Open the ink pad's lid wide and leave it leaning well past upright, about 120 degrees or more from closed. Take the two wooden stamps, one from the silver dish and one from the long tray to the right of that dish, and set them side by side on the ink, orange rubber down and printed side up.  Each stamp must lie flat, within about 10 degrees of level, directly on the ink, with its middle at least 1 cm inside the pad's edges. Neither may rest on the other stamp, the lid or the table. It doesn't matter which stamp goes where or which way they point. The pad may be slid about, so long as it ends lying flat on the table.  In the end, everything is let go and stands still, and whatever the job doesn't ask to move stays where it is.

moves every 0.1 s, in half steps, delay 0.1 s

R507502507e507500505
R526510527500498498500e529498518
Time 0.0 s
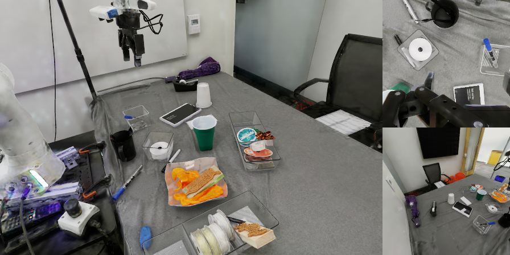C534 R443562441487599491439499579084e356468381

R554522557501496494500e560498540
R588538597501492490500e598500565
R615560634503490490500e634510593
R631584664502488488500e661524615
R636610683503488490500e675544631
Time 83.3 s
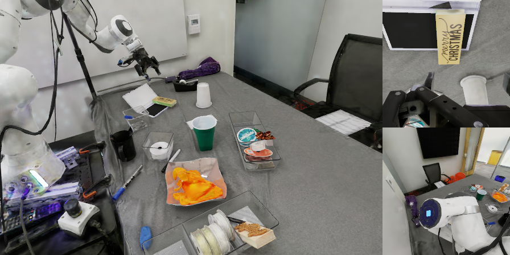C534 R442612535545586475552498586084e373503450

R495486478494498501500
R496486484
R497488490
R499494494
hold
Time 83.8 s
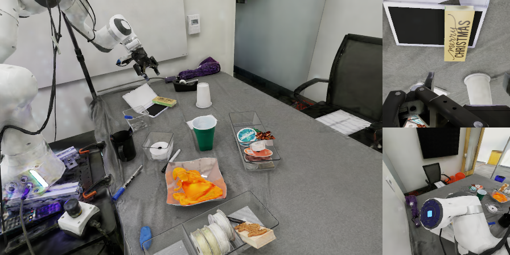C534 R441610532545585473551500586084e373501449

hold
R503504504
R501504504
R501504506
R501504506
R501504506
R503504506
R503504506
R510504501e505506503
R533504487498504502500e516506502
R570504468499508506500e536506497
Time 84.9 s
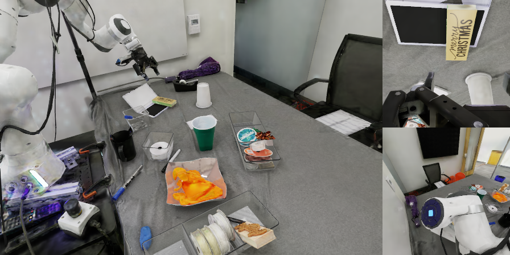C534 R441610531545585473551501586084e373501448

R613504440498514512500e559506490
R655504410498518516500e582506481
R690502381499522520500e603504470
R710500352501524524500e615504458
R720498325506526527500e624504445
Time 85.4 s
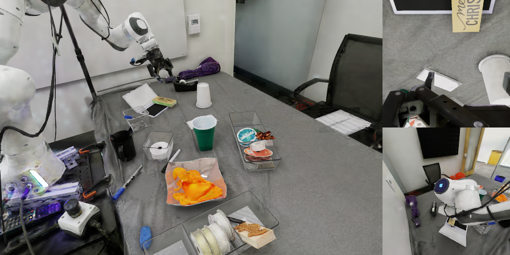C534 R465610516535587467559507580084e384501445

R724496296510528529500e629504428
R654496356509520521500e591504445
R649496336513520520500e592504433
R648496310517522520500e592502419
R662494252521526521500e600502393
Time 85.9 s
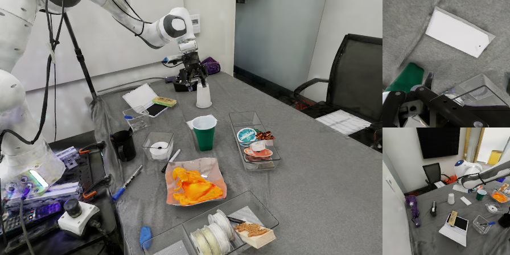C534 R502610478516592465571514569084e404501433

R625494305518520516500e579502413
R623492275520520515500e577502397
R608488255524522513500e569502386
R604486209528524510500e566500364
R575488280523518507500e548500393
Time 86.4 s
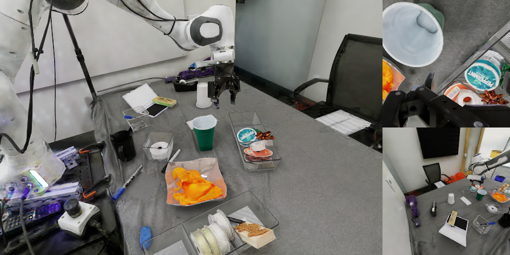C534 R527608430500596473579516559084e419501415

R560486260525520503500e541500383
R543484254524520501500e530500379
R531480221526520498500e522498366
R520482293520514497500e514498397
R507480287519516493500e506498394
